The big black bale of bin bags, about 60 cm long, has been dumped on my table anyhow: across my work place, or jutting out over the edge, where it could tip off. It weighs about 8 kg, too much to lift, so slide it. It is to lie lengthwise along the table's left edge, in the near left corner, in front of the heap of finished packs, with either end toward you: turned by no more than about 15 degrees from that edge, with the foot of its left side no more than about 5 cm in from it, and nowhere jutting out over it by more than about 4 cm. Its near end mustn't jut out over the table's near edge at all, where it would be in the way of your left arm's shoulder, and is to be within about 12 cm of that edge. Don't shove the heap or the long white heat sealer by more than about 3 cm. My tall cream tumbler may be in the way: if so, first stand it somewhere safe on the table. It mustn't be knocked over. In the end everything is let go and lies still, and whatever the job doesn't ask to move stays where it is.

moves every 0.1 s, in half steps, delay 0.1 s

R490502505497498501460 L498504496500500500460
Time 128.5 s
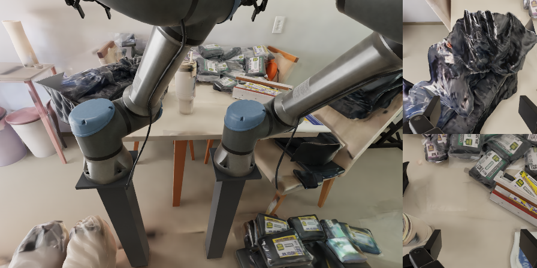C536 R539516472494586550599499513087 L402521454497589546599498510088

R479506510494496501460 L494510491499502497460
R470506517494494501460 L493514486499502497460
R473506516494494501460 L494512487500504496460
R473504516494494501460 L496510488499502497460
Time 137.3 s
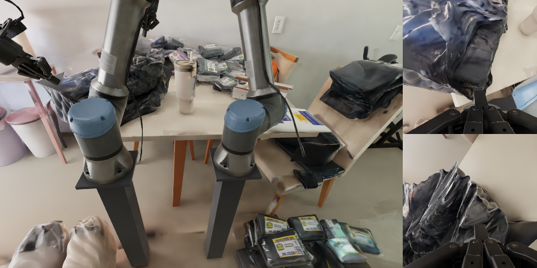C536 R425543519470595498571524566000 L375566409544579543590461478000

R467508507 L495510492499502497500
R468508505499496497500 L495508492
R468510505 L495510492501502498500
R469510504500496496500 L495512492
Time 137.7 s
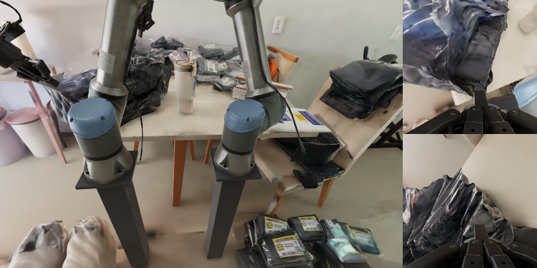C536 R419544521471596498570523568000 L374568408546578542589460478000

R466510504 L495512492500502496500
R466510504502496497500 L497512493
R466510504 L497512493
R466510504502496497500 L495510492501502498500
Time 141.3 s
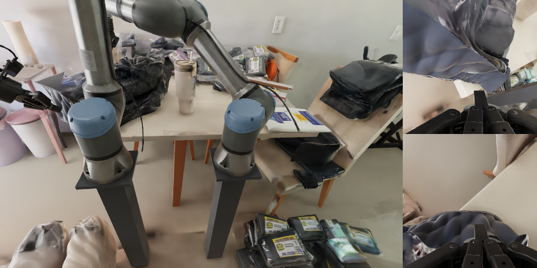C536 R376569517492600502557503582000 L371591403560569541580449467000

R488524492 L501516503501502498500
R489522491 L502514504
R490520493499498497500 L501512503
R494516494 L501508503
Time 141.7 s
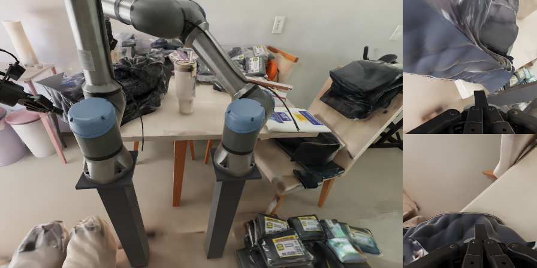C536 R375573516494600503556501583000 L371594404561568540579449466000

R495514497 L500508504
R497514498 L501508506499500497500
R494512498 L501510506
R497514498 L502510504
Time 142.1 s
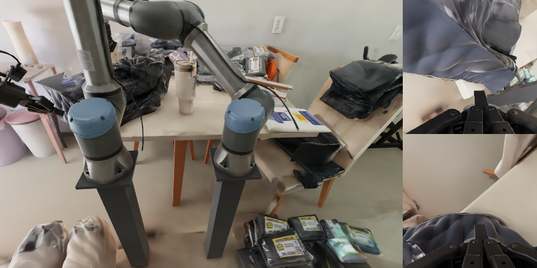C536 R374575516495600502556501583000 L372596404562567540578448466000

R498516496 L501508503
R498512496501498498500 L502508504
R497508498 L501506503
R497506498 L501506503
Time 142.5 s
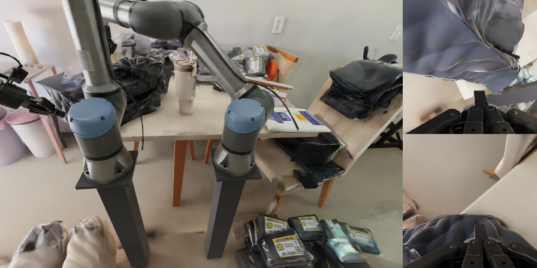C536 R373578515495600503555501583000 L372597404562567540578448466000

R498508499 L501506503
R497508498 L501506503
R497506498 L501504503
R497506498 L501504503
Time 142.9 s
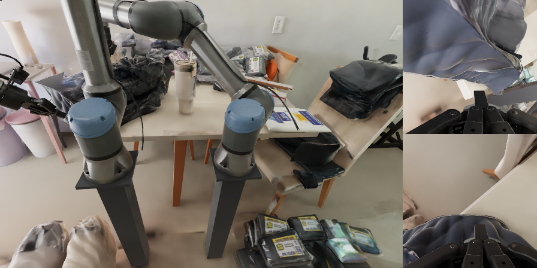C536 R373579515495600503555500584000 L372598405562567540578448466000

R498508499 L501504506
R498506499 L501504506
R498506499 L501504503
R497506498 L501504503501502498500
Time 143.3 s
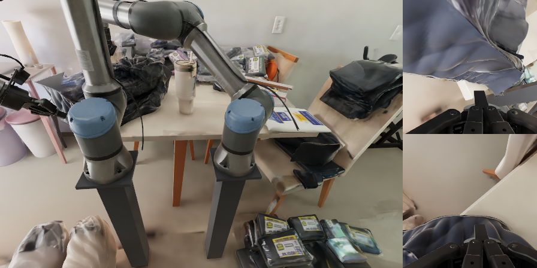C536 R373580515495600503555500584000 L372598405562567540578448466000

R497506498 L501504503
R497508498 L501504503
R498508499
R498510499 L500504500
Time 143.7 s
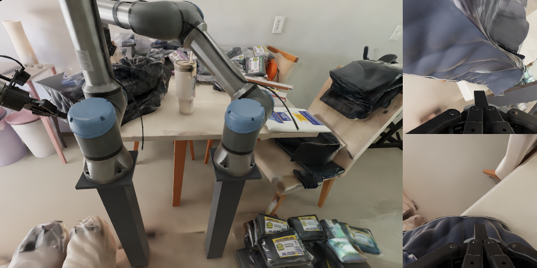C536 R373580515495600503555500584000 L372599405563567540578447465000

R498508499
R498506499
R498504499
hold
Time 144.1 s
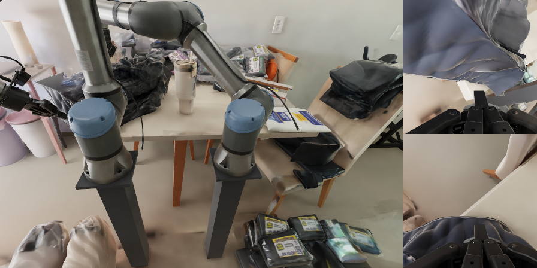C536 R373581515495600503555500584000 L372599405563567540578447465000

hold
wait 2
R501500498 L501500503
R504500498 L502500504
R505500496 L503500507
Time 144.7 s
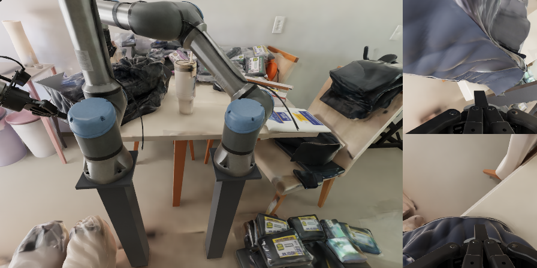C536 R373582515495600503555500584000 L372600405563567540578447465000

R505494496 L503500507
R504494498 L500500507
R504494498 L500500504
R503494499 L500498504
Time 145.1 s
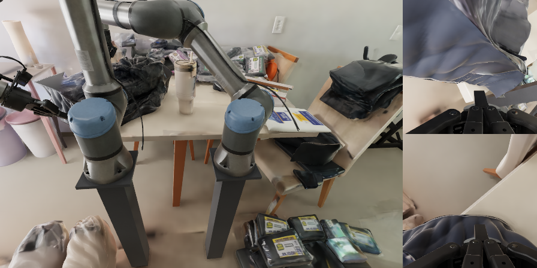C536 R373582514495600503555500584000 L373600406563567540577447465000

R506494499 L502498504
R506496499 L503498507
R507496497 L503498507
R507496497 L501498506
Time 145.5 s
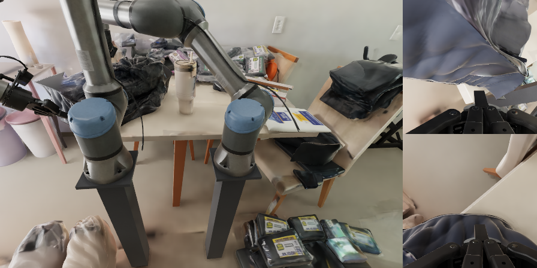C536 R374582514495600503555500584000 L373600407563567540577447465000

R504494498 L500500504
R503494499 L501500506
R503494499 L501500506
R504494498 L503498507
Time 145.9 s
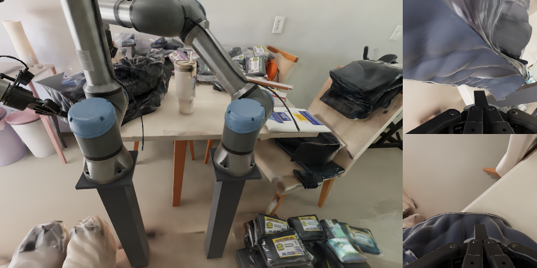C536 R375582513495600503555500584000 L373600408563567540577447465000

R506494499 L501498506
R504496498 L501498506
R507496497 L501500506
R504496498 L501498506
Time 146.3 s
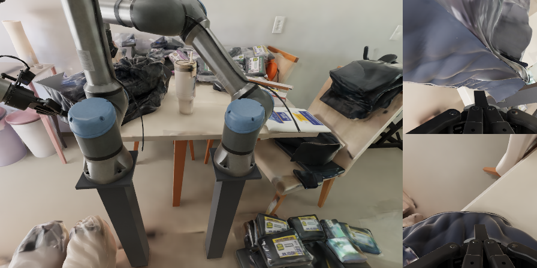C536 R375582513495600503555500584000 L374600409563567540577447465000

R504494498 L501498506
R504494498 L502498504
R504496498 L504500505
R504496498 L503500507
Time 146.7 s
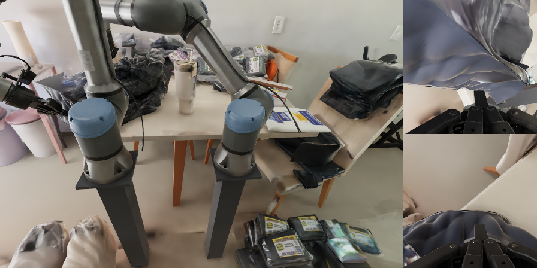C536 R376582512495600503555500584000 L374600409563567540577447465000

R504496498 L501498506
R507496497 L501498506
R500500500 L500500500
hold
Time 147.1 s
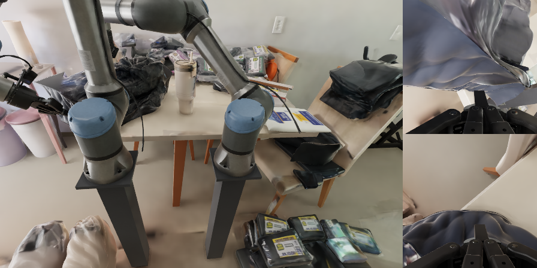C536 R376582512495600503555500584000 L375600410563567540577447465000

R499500502
hold
hold
hold
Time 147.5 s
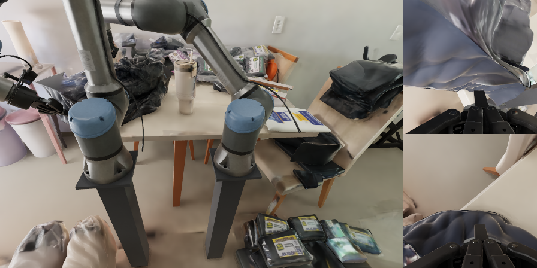C536 R376582512495600503555500584000 L375600410563567540577447465000

hold
L501500503
L502500504
L502498504
L501498506
L501498506
L501500506
L501500506
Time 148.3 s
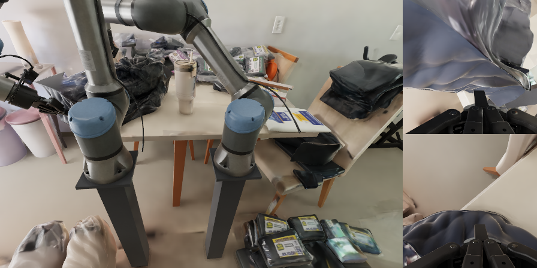C536 R376582512495600503555500584000 L375600410563567540578447465000

L503500507
L503500507
L503500507
L500500500
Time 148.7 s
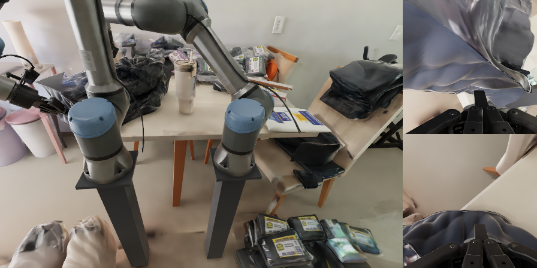C536 R376582512495600503555500584000 L375600411563567539578447465000

hold
L499500497
hold
hold
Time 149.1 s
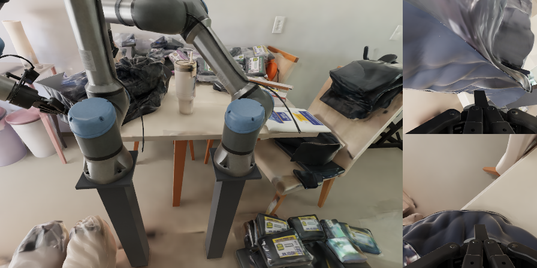C536 R376582512495600503555500584000 L375600411563567540578448465000

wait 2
L502500501
R503500499 L503500502
R504500500 L505500503
R506500502 L507500504
R509498504 L508498503
R510498507 L509498504
R513498509 L512498503
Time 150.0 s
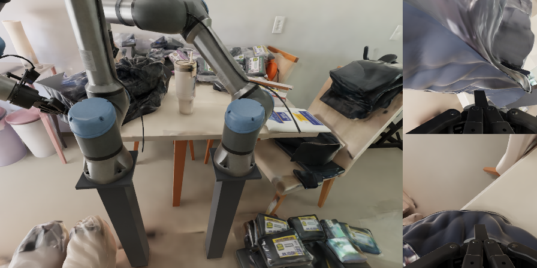C536 R377582513495600503555500584000 L376600411563567540578448465000

R513498509 L514498504
R516498508 L516498505
R516498508 L516498505
R516498508 L516500505
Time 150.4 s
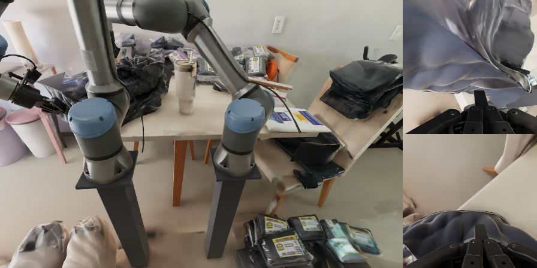C536 R378582514495600503555500584000 L377600411563567540578448465000

R515498510 L516500505
R516498508 L516500505
R516498508 L517498506
R518498509 L519498507
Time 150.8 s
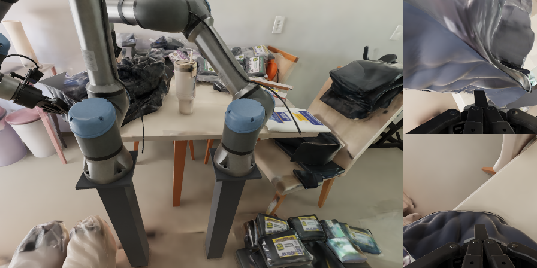C536 R380582515495600503555501584000 L378600411562568539578448465000

R517498511 L521498509
R500500500 L500500500500500500500
R500500500
R496500500 L491500496
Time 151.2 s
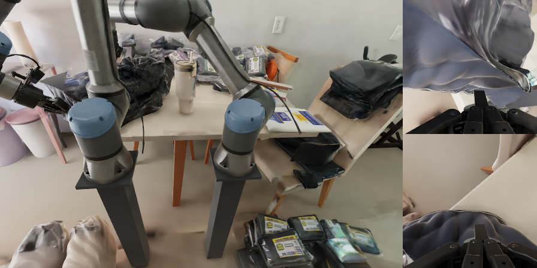C536 R381582516495600503555500584000 L379600411562568539579449465000

L483500494
L483500494
L491500496
hold
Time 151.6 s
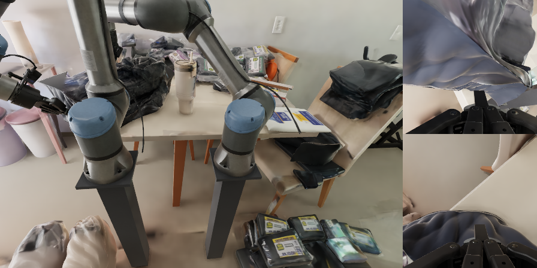C536 R381582516495600503555500584000 L377600411562568540578448465000

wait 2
R501502498 L501508503
R504506498 L503516507
R504508498 L505522508
R502504497 L505522508
R504500498 L504514505
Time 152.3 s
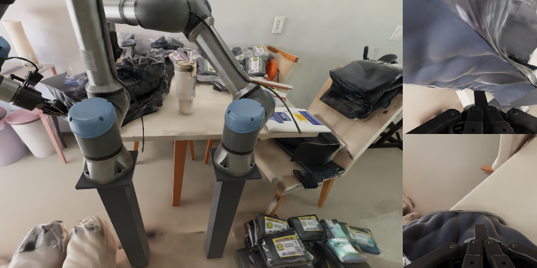C536 R381583516495600503555500584000 L377602411562568539578449465000

R506498499 L506504506
R507496500 L506496506
R509496501 L507496504
R511496502 L507496504
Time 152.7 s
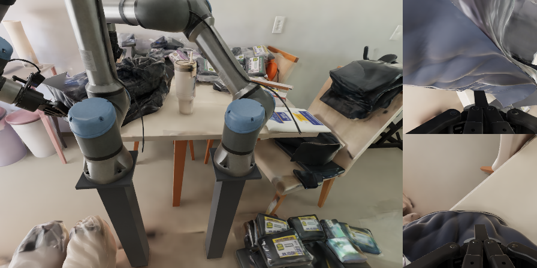C536 R381583516495600503555500584000 L377603412562568539578449465000

R512494503 L508496503
R512494503 L508496503
R514494504 L509496504
R514492504 L511496505
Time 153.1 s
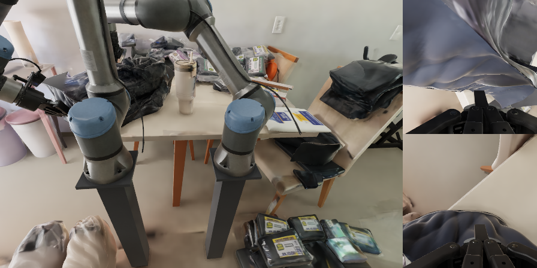C536 R382583516495600503555500584000 L378603412562568539579449465000

R513492506 L511494505
R513492506 L511494505
R513494506 L514494504
R515494507 L516496505
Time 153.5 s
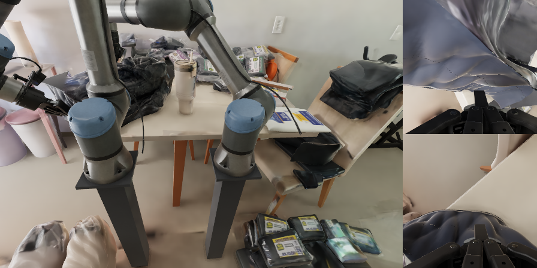C536 R383582516495600503555500584000 L378602412561569539579449465000

R513494506 L516496505
R516494505 L517494506
R516494505 L519494507
R515494507 L520494506
